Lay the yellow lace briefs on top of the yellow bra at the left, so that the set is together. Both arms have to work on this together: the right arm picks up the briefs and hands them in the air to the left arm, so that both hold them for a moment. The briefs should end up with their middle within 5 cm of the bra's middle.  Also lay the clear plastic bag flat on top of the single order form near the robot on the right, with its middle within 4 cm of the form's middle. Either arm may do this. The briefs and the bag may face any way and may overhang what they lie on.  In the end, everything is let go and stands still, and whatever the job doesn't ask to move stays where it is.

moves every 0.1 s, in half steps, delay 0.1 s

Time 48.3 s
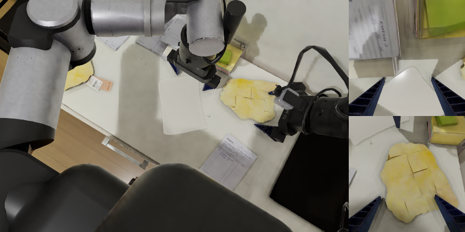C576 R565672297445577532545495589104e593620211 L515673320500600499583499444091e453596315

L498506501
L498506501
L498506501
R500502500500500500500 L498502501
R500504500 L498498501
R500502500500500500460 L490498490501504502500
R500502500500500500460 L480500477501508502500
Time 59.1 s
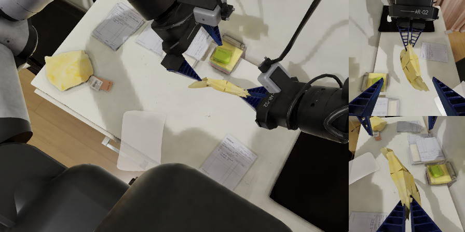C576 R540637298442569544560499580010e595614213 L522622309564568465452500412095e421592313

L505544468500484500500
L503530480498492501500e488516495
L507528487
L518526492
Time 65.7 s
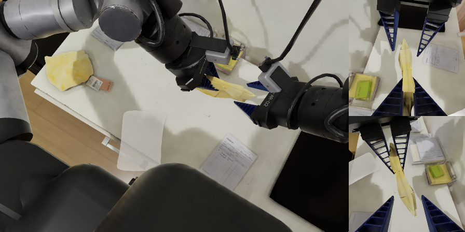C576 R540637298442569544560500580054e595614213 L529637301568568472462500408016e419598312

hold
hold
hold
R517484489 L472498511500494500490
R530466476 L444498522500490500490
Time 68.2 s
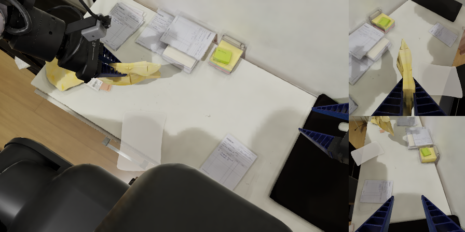C576 R570625279442569544560500580054e603601192 L471639312575565492504484401016e377599271

L453504498490486499490
L452504499490488499490
L438506496487484498490
L427508497486480499490e495524450
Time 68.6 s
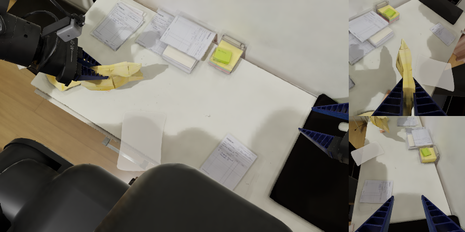C576 R570624279442569544560500580054e603601192 L459640311577564495514475404016e375603261

L453504498491486500490e500516470
L453504501491486500490
L436508496487484498490
Re503490494 L426510498486480499490
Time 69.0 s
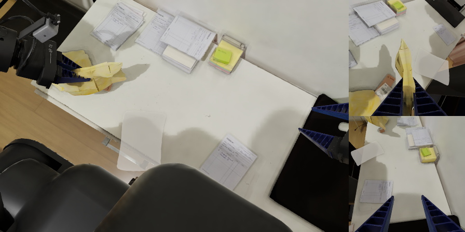C576 R570625279442569544560500580054e603601192 L448641310577563498524467409016e374606254

Re502490492 L452506499491486500490
L457508513495484498490
L445514524495476498490
L446516523496478500490
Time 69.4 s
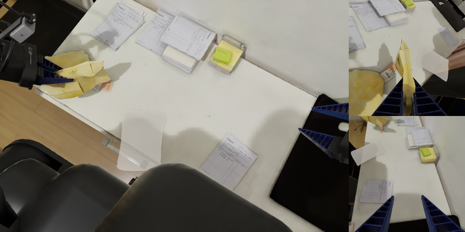C576 R570625279442569544560500580054e604600191 L437643312578562503535461415016e374607248

L451518532497478499490
L451522543498472501490
L464520534498478501490
L466522530500492500490e505516518
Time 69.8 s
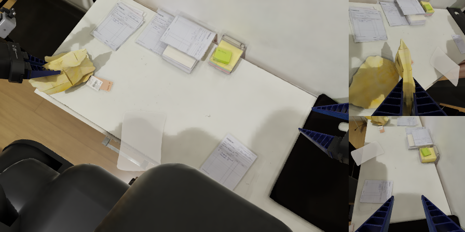C576 R570625279442569544560500580054e604600191 L427647319576563516549460423016e374608246

L460528536e506520536
L474518528
L482520521
L481526520
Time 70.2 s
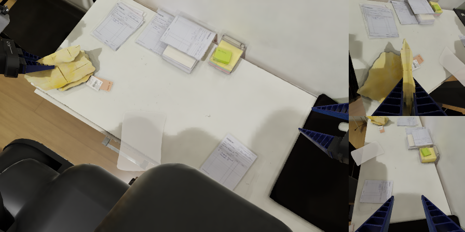C576 R570625279442569544560500580054e604600191 L420651324576562518551460424016e375610250

L480526518
L488514511
L491514509
L491516509
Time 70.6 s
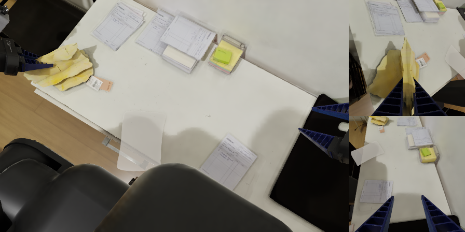C576 R570625279442569544560500580054e604600191 L417655327576562518551460424016e376611253

L493516508e508518514
L494512506e509518511
L497508506
L497508506
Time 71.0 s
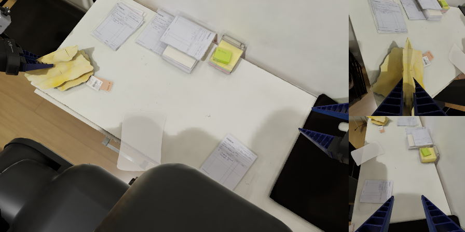C576 R570625279442569544560500580054e604600191 L416658329576563517551460424016e377614255

L496510505
L496510505
L497508504
hold
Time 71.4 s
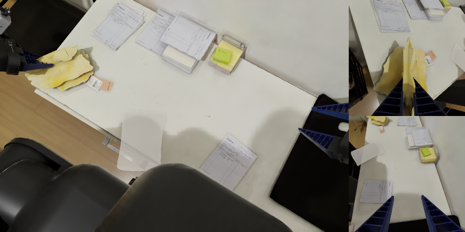C576 R570625279442569544560500580054e604600191 L415660330576562518551460424016e377614256

hold
hold
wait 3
L500500500500500500534
L500500500500500500534
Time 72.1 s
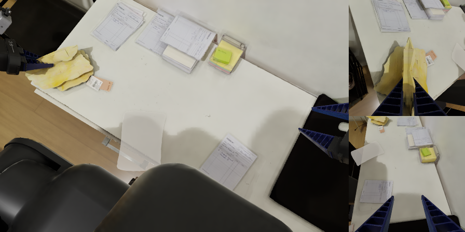C576 R570625279442569544560500580054e604600191 L415660330576563518551460424019e377614257

L500500500500500500527
L500500500500500500508
hold
hold
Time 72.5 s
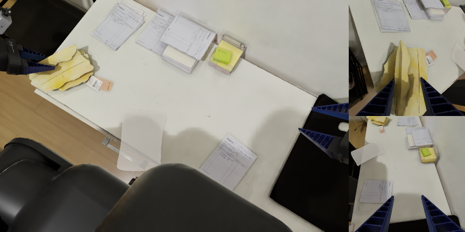C576 R570625279442569544560500580054e604600191 L415660330576563518551460424049e377614257

hold
hold
hold
L476480493
L450460489
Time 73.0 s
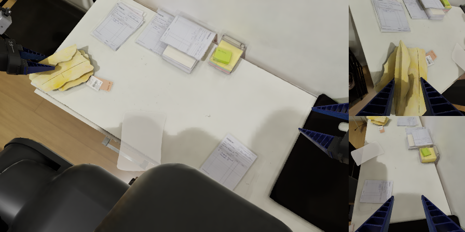C576 R570625279442569544560500580054e604600191 L414660329576562517550460424049e377614256

L449454478495496498500
L460460465489492497500
L483478452477488496500
L504490445470484496500
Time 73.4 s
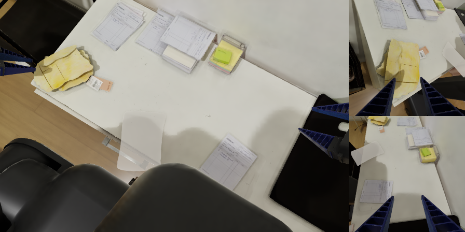C576 R570625279442569544560500580054e604600191 L406652324577562516552454428049e375609254

L519498439468482495500
L522500437467482493500e491468448
L523502435467484493500e492462449
L521508431464484497500
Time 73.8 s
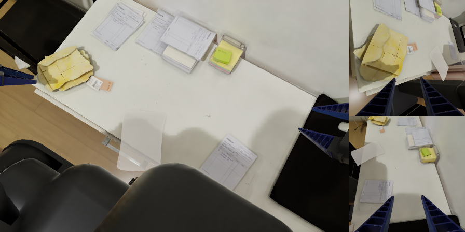C576 R570625279442569544560500580054e604600191 L410651312578562511557436449049e374605245

L525504434466484496500
L525502434467484493500
L526502435467482493500
L528504439467482493500e504468457
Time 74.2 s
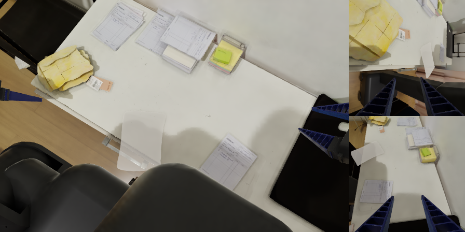C576 R570625279442569544560500580054e604600191 L415651298579560505560424474049e374601236

L530508442467484493500e505468463
L531514441465484494500
L541516445479494496500
L546520447495504496500
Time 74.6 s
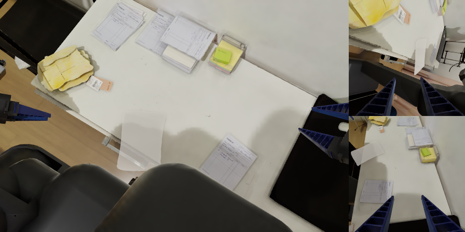C576 R570625279442569544560500580054e604600191 L422653287582558500558418499049e375597228

L549522448500508496500
L533514465498506497500
L536516471498506497500
L545524466501506497500
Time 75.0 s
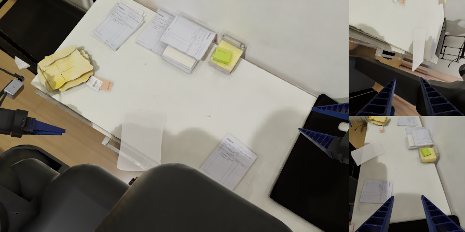C576 R570625279442569544560500580054e604600191 L430657278583555496555417498049e377599223

L555526458500508496500
L539516471500506496500
L540518473500506496500e510522485
L548526467500506496500
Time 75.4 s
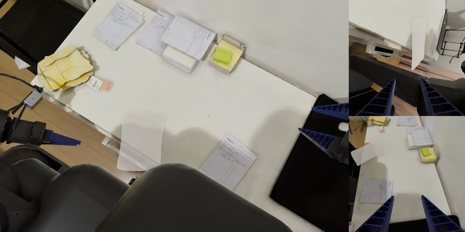C576 R570625279442569544560500580054e604600191 L439662271584554492553416495049e378601220

L557526462499506494500
L538516474
L543514478501504497496
L554520474501506497500
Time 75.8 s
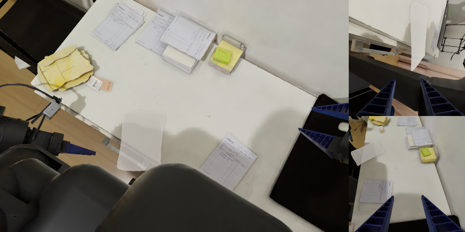C576 R570625279442569544560500580054e604600191 L448667265585552489551414493048e381606217

L560518471500506496500
L544512480
L537506489
L537506493
